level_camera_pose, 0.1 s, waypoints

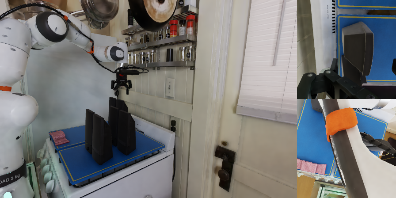R -182 162 1054, 0 100 1, -77 0 -64, 87. Camera 444, 0 17 99, 100 -3 0
R454540514500600501423500436087

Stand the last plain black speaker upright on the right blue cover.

R455541514500600500423500436086
